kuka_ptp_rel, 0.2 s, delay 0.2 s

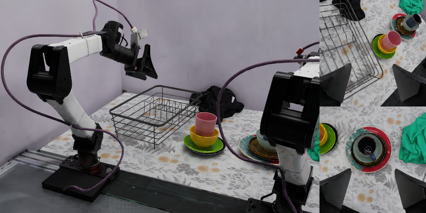R joints -16 53 54 -43 -31 -23, 261 -302 228, 75 32 -58, 38 -92 -1, 88. L joints 1 57 59 -36 40 4, 271 201 273, 64 -64 -43, -55 -77 32, 82. Camera -684 -224 579, 86 35 -38, 37 -93 0

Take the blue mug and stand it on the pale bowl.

END
